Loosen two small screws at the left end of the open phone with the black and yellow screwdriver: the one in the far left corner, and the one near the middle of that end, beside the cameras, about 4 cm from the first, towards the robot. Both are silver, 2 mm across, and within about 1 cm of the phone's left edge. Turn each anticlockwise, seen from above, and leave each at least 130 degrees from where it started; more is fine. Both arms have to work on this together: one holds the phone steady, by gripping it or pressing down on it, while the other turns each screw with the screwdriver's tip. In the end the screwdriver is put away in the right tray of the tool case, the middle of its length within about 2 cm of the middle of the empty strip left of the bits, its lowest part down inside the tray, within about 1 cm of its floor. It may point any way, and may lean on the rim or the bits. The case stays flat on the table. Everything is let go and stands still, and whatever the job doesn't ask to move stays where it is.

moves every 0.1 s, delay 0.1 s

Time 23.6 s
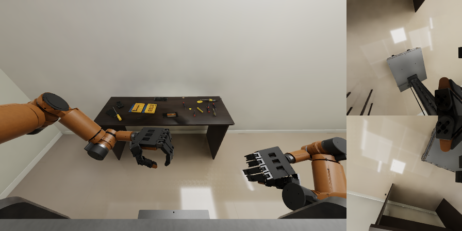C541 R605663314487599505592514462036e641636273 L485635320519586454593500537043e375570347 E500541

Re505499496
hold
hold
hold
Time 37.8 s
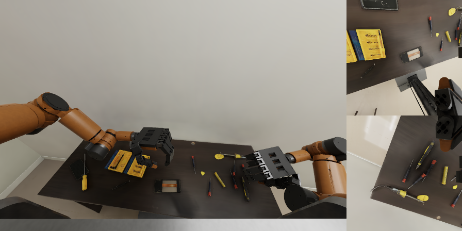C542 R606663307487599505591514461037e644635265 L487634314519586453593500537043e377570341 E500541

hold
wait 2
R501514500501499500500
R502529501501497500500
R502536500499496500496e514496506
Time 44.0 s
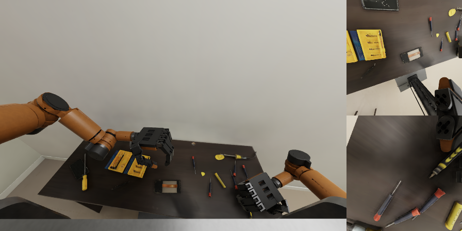C541 R599698291487599504596514476037e654633262 L485637319519586453593500537043e375572346 E500541

R500502500
R500500500
hold
hold
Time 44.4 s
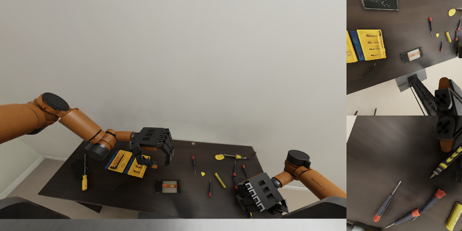C541 R599698292487599504596514476037e654633262 L485637319519586453593500537043e375572346 E500541

hold
R500501500500500500490
R500502500500500500490
R500503500500500500490
R500503500500500500490
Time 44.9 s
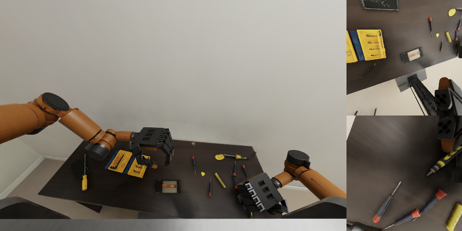C541 R599699291487599504596514476022e653633263 L485637319519586453593500537043e375572346 E500541

R500502500500500500484
R500501500500500500487
hold
hold
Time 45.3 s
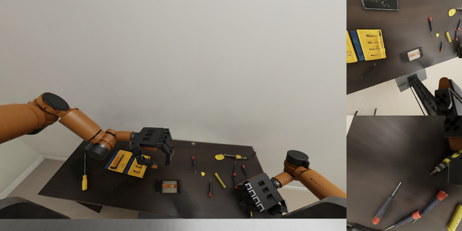C541 R599699292487599504596514476000e653633263 L485637319519586453593500537043e375572346 E500541

R500496500
R500492500
R500484500
R500478500
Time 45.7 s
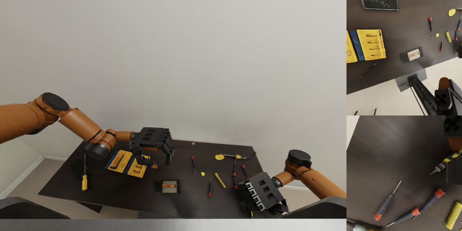C541 R599696292487599504596514476000e654633261 L485637319519586453593500537043e375572346 E500541

R500473500
R500468500
R501482500
R501498500
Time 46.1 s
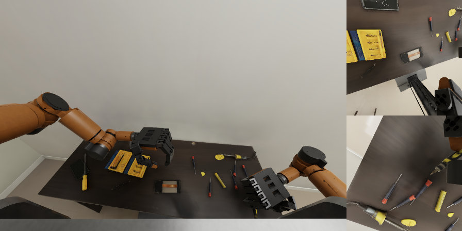C541 R599685292487599504596514476000e656631257 L485637319519586453593500537043e375572346 E500541

hold
hold
R484493504497502500500 L503499497505500496500
R469486509494504500500 L507498493510500492500
R459483513493505501500 L509496490511500490500
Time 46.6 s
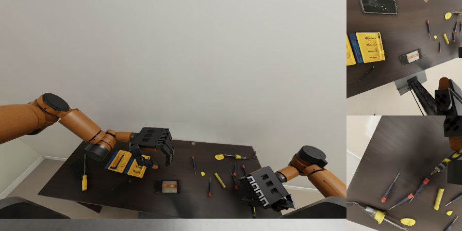C541 R595683293487599500596512473000e654632257 L486637318523588459593493537043e375573346 E500541

R454481514492506501500 L511496489513500488500
R452480515492507501500 L511496488514499488500
R452480515492507501500 L510496488514499488500
R453479514492506501500 L511496489514500488500
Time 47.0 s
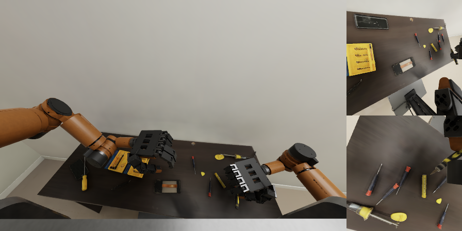C541 R575674299486598488592509462000e645635258 L491635313540589479589468534043e377578345 E500541

R453480514492506500500 L511496489514500489500
R452480514492506500500 L511496488514500488500e513509496
R452479514492506501500e488501511 L511496488514500488500e515509496
R452479513492506501500e492500512 L511497488514500489500
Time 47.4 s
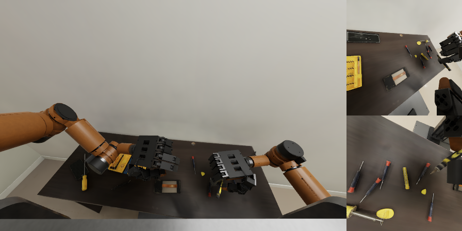C541 R554665306484596476588503452000e635637261 L496633309557582500580445524043e381583343 E500541

R454481513492505500500 L511496488514500488500
R453480514492506501500 L511497489514500488500
R453480514492506501500 L511498490513500489500
R457481511493505501500e491499516 L512502495510500492500
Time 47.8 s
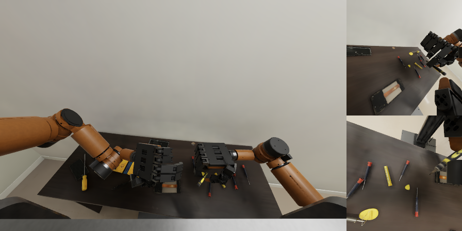C541 R533657312480592465582496443000e628637266 L501631304571569517568428510044e386589340 E500541

R463484510494505500500e498498518 L512507500507500494500
R475491506496503499500 L510507502505500496500
R481492505497502500500 L508507503503500498500
R490496503e502499509 L504503502
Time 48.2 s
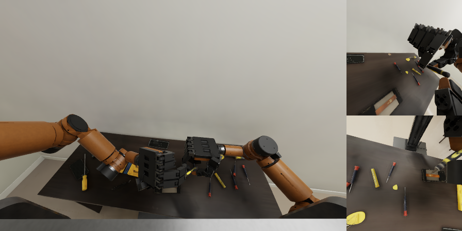C541 R519650317477588459578491438000e625637271 L505633304576560524562422502043e391593337 E500541

R497499501e507499506 Le505498500
Le504497500
hold
hold
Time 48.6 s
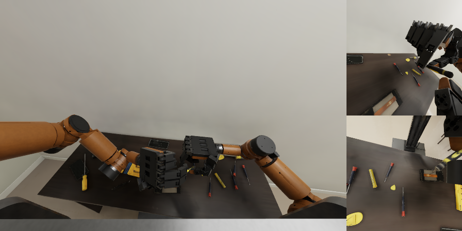C541 R518650317477588458578491438000e625636273 L506634305576560524562421501043e393594336 E500541

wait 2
L504504504499500499500
L509508508498499497500
L511509508498499496500
L510509509499500497500
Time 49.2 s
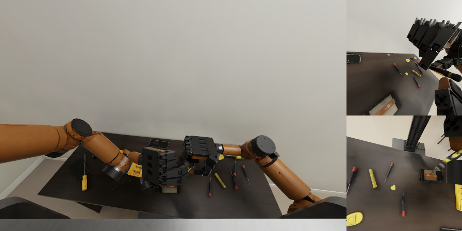C541 R518650317477588458578491438000e625636273 L509636307578558524559419503043e396598333 E500541

L510508509499500497500
L511508508498500497500
L507505504e516507487
L502501500e507499497
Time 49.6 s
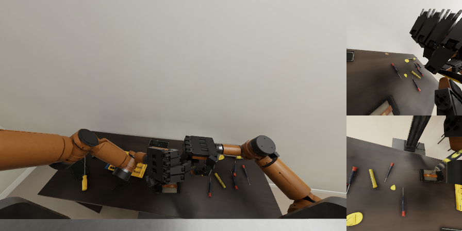C541 R518650317477588458578491438000e625636273 L513639311580555522556417505043e403604326 E500541

hold
hold
hold
L500500500500500500488
L500500500500500500488
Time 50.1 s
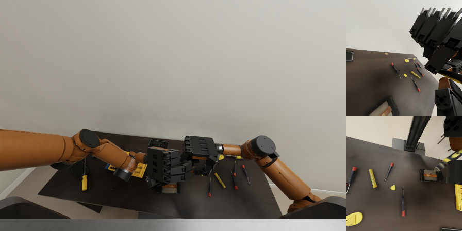C541 R518650317477588458578491438000e625636273 L513640311580555522556417505038e405604326 E500541

L500500501500500500492
L500500501500500500493
L501500500500500500491
L501501500500500500493
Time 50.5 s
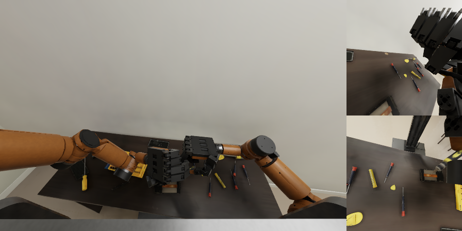C541 R518650317477588458578491438000e625636273 L513640311580555522556417505021e405604326 E500541

L500501500500499500492
L500500500500499500495
L500500501500500500493e506498498
L500501501500501500495e507498497
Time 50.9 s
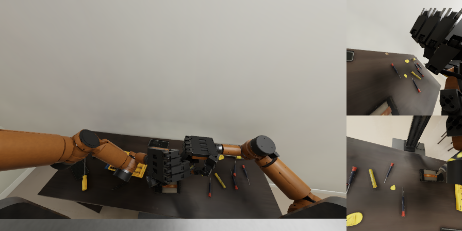C541 R518650317477588458578491438000e625636273 L513640311580555523555417506005e405604325 E500541

hold
L501500500
L501500500
L500501499
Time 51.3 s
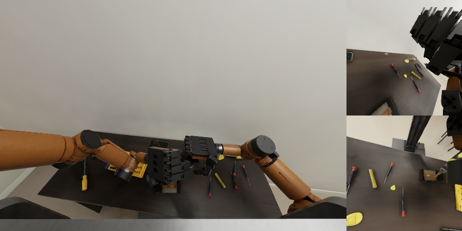C541 R518650317477588458578491438000e625636273 L513640311580555522556417505004e406604325 E500541

hold
hold
hold
R501500500501500500521
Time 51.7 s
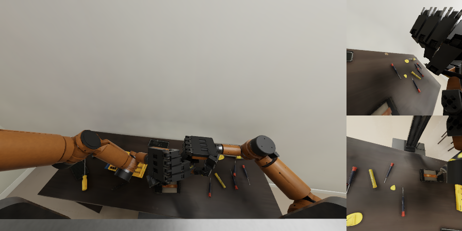C541 R518650317477588458578491438000e625636273 L513640311580555522555417505004e407604325 E500541

R501500499501500500521
R501500499500500500526e514498508
R500500500499500500513e517497511
R501501499500500500512
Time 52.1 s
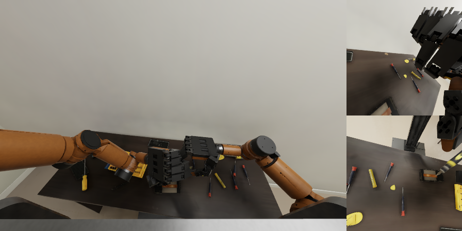C541 R518650317477588458578491438036e628636274 L513640311581555522555417505003e407604325 E500541

R501500499500500500508
R502495502e511497510
R502491505e514496514
R500500500 B500500500
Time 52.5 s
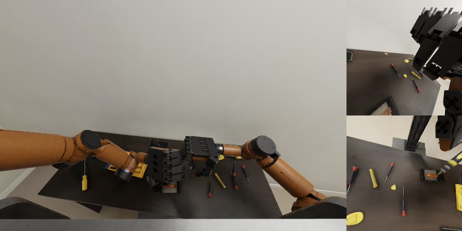C541 R518650317477588459578491438046e630636276 L514640311580555522555417505003e407604325 E500541

R500500500
R499498498 L497501502
R493504499 L497501502
R494504500
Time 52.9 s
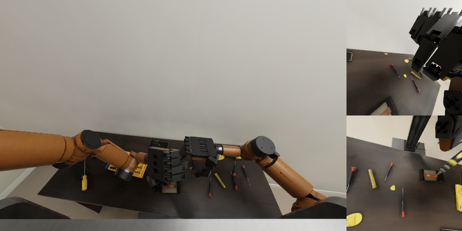C541 R517651316477588458578491438046e629636275 L514640311581555522555417505002e407604325 E500541

R493502502
R494501502
R493502501
R494503501
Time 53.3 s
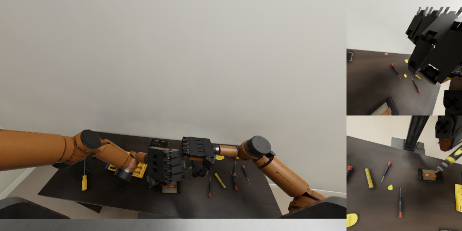C541 R514652317477588458578491438046e627636276 L513640311581555522555417505000e406604325 E500541

R497501500
R498500500
R498500501
R498500501
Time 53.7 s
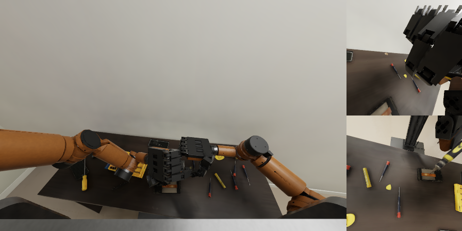C541 R512652317477588458578491438046e626636277 L513640311580555522555417505000e406604325 E500541

R498500500
hold
Re503499504
Re503499505
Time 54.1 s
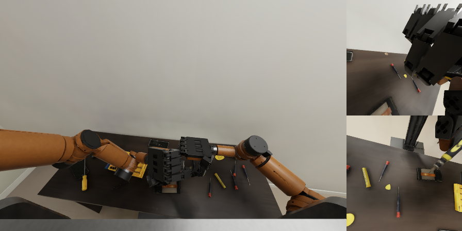C541 R512652317477588458578491438046e626636277 L513640311580555522555417505000e406604325 E500541

hold
hold
hold
R500501501
R501502501
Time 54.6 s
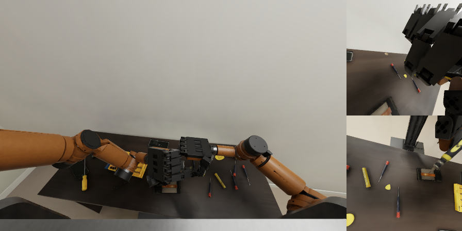C541 R512652317477588458578491438046e627635278 L513640311580555522555417505000e406604325 E500541

R501502501e509498509
R501501501e511497511
R502503501
R501502501
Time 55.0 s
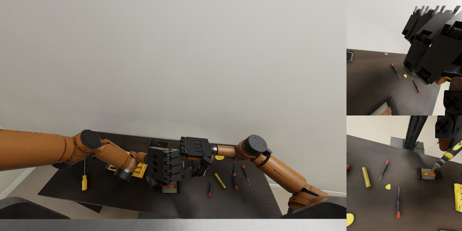C541 R512653318477588458578491438046e629635281 L513640311580555522555417505000e406604325 E500541

R501501501
R501501501500499500508e507497508
R501502501500500500508e508497509
R502503502
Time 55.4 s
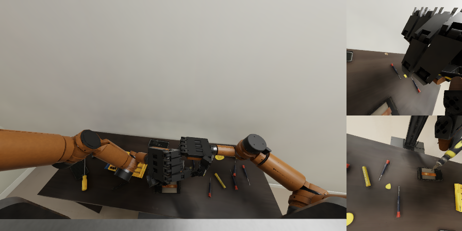C541 R512653318477588458578491439053e631634282 L513640311580555522555417505000e406604325 E500541

R502502501
R501501501
R501501502
R502502502e505498506
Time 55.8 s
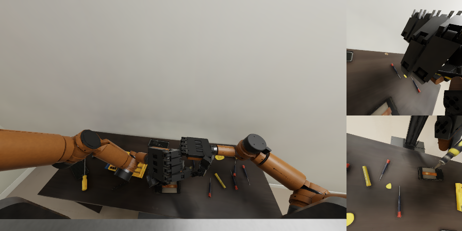C541 R513654319477588458578491438054e632634283 L513640311580555522555417505000e406604325 E500541

R502502501e506497507
R501502501
R501501501
R501501501
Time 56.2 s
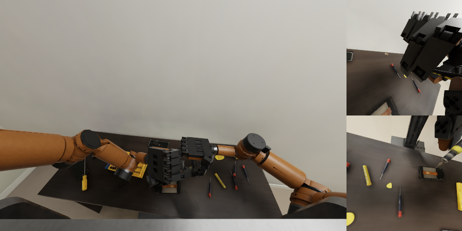C541 R513655319477588458578491438054e633633285 L513640311580555522555417505000e406604325 E500541

R501502502
R501502502
R501501501
R501501501
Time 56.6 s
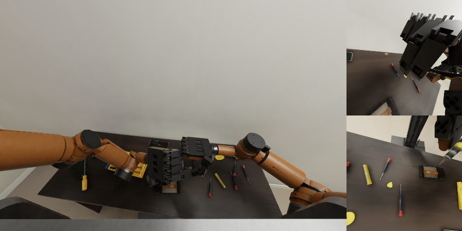C541 R514656320477588458578491438053e633633285 L513640311580555522555417505000e406604325 E500541

R501502501e504498506
R501502501e504498506
R502502501
R501501501500500500505
